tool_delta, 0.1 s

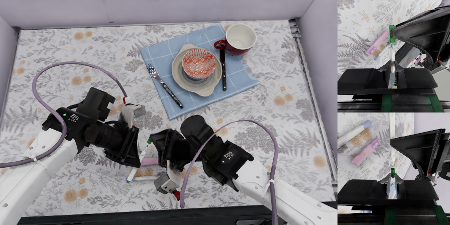R -39 627 124, -83 55 4, -52 -81 27, 11. L -88 628 65, 64 76 -14, 69 -64 -34, 11. Camera 746, 0 95 32, 100 0 0

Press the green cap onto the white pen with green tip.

R505499504500501499489 L500500500500500500489
